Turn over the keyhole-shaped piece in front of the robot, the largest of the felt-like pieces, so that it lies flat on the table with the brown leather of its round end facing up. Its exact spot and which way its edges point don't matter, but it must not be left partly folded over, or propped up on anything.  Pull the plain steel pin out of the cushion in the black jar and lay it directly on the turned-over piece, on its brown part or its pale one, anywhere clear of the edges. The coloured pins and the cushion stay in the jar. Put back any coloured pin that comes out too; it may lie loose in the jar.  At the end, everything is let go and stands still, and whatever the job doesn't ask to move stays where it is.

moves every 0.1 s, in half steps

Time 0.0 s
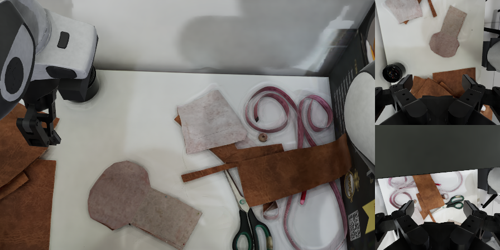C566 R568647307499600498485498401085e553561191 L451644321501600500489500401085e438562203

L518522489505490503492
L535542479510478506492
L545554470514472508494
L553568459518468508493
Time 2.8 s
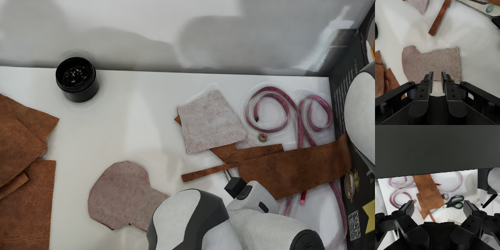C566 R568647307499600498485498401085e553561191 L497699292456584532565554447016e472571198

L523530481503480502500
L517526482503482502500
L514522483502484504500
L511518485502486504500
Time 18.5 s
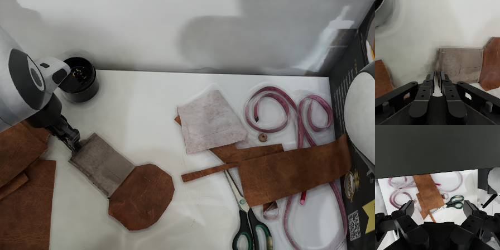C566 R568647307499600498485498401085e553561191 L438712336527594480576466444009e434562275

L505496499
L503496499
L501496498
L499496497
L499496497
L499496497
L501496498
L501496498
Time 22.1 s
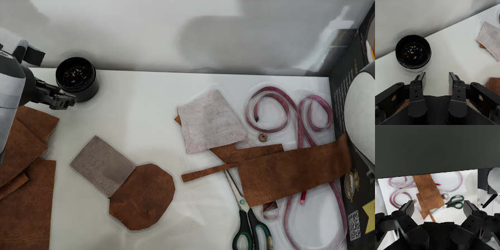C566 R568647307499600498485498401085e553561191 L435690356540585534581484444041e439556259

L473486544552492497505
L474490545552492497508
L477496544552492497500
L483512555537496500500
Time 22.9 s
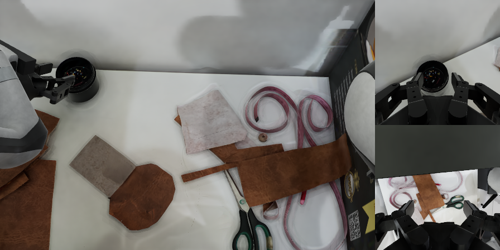C566 R568647307499600498485498401085e553561191 L433688367539567563585499448050e437557263

L497542549
L500540544
L502538538
L503534536
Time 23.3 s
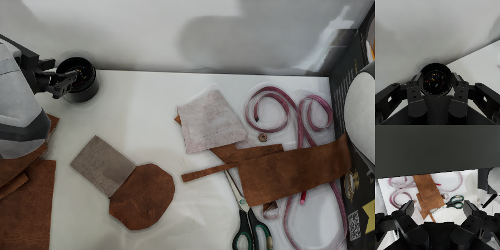C566 R568647307499600498485498401085e553561191 L433691372540567563585499448050e435559269

L502534533
L502534533
L502532529
L500528525
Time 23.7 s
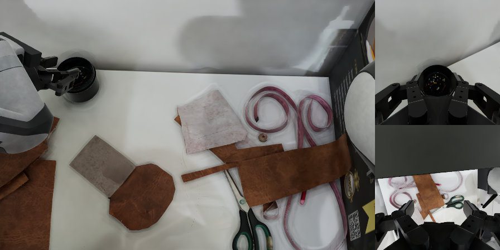C566 R568647307499600498485498401085e553561191 L434692374540566563585498448050e434561272

L500526521
L497524517
L498522515500504504500
L498522515500504504500
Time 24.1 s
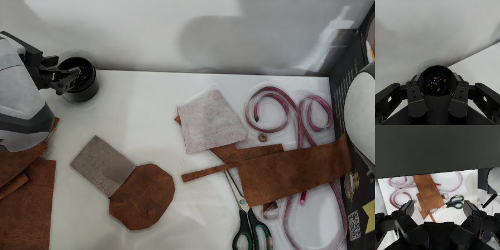C566 R568647307499600498485498401085e553561191 L434693375541566563585499447050e434561273

L498520512
L497516510
L494510506
L495504501
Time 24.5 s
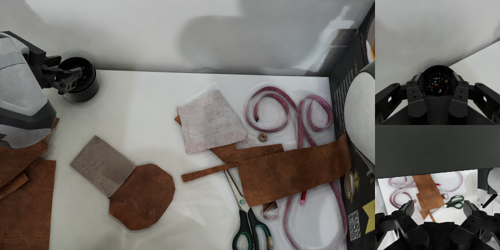C566 R568647307499600498485498401085e553561191 L434696377541567562584499446050e433563276

L496498500
L498496496
L499494497
L500494496
L502494497
L502494497
L502494497
L500494496
L500494496
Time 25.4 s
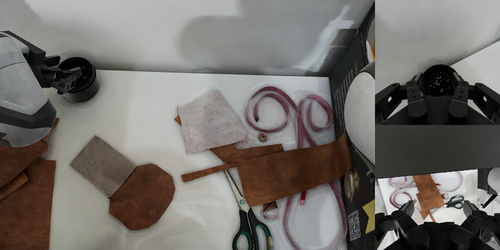C566 R568647307499600498485498401085e553561191 L433696377540567562584500446050e433563276

L505504503500500500481
L512512511500500500481
L516520516500500500464
L516526521500500500473
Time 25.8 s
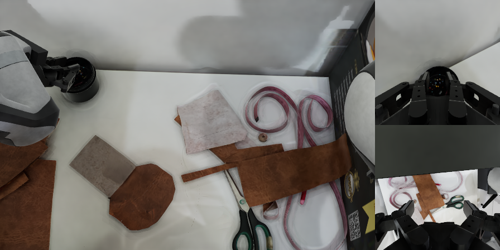C566 R568647307499600498485498401085e553561191 L435696377540567563584500446025e433563276

L512530523500500500482
L508534523500500500489
L506538522
L503534520
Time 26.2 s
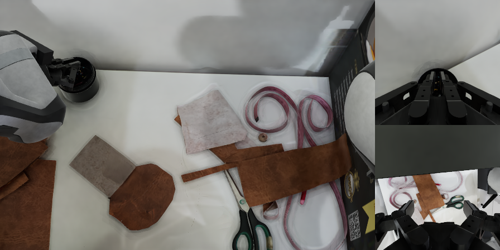C566 R568647307499600498485498401085e553561191 L436697379540566563585500447010e433564278

L504536518
L504534518
L502532517
L503528515
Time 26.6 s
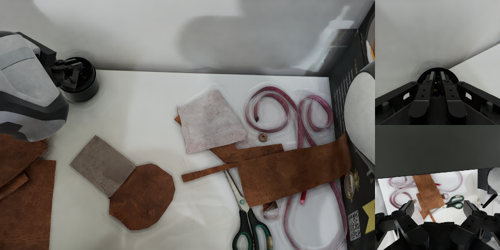C566 R568647307499600498485498401085e553561191 L437700380540566563585500447010e433565280

L501522514
L499520513
L500518512
L499518511
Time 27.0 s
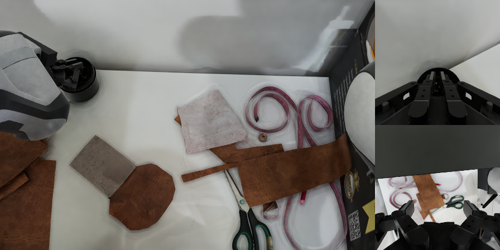C566 R568647307499600498485498401085e553561191 L437701380540566563585500447010e433566282

L500516509
L501512507
L500508504
hold
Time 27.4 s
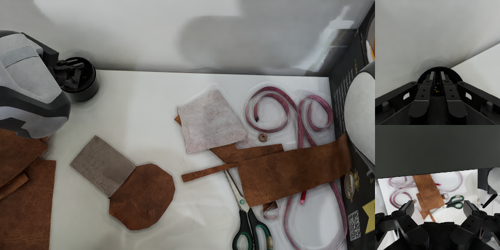C566 R568647307499600498485498401085e553561191 L437703381540567563584500446010e432567284

hold
L499496497
L499496497
L499494497
L499494497
L499494497
L499494497
L499494497
L499496497
L500498500
L502502501
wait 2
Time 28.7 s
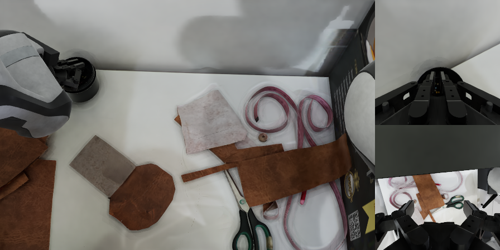C566 R568647307499600498485498401085e553561191 L437703382540567563585500447010e432568284

L502504501500500500490
L502504501500500500490
L502504501500500500492
hold
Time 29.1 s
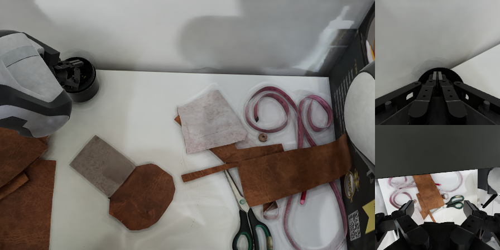C566 R568647307499600498485498401085e553561191 L437703382540566563585500447001e432568284

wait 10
L501492503
L500482504
L501472505
L501464505
L501448498
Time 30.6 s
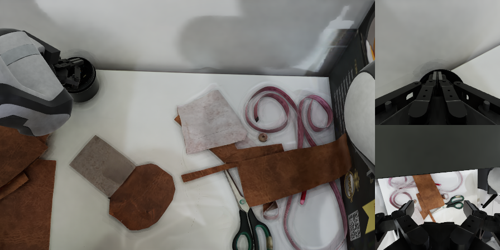C566 R568647307499600498485498401085e553561191 L437702383540566563584501446001e432567284

L500432488
L497412473
L497398457
L499416453
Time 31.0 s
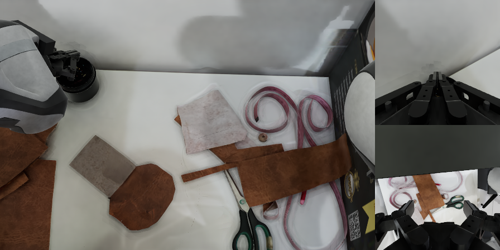C566 R568647307499600498485498401085e553561191 L437694383540566564584501446001e434564279

L501438457
L502462464
L502478471
L502484476
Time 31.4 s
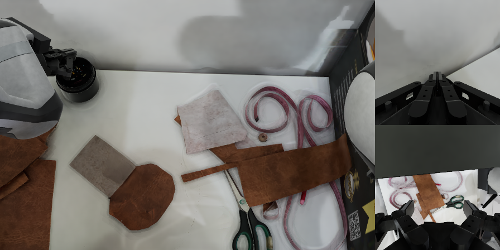C566 R568647307499600498485498401085e553561191 L437690380540566564584501446001e435561273

L501486482
L500486488
L500488496
L500494500
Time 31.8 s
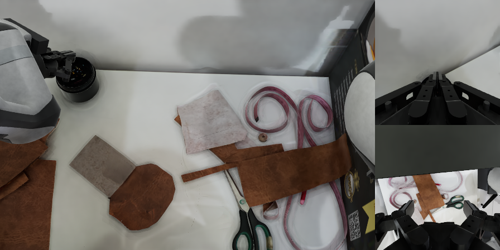C566 R568647307499600498485498401085e553561191 L437688378540567563585500447001e436560270

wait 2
L501504503
L501504503
L501504503
L501504503
L501504503
L501504503
L499504502
L516510479486500508499
L533518454474500517499
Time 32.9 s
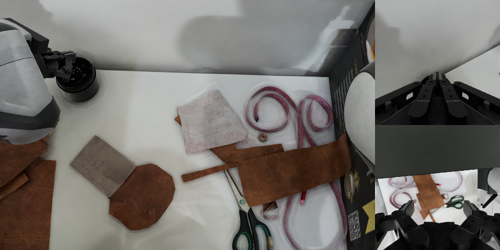C566 R568647307499600498485498401085e553561191 L438688377539569561584500446001e437559270

L547522433463500525499
L559516421458500529499
L560508415457500531499
L556500414460498530499
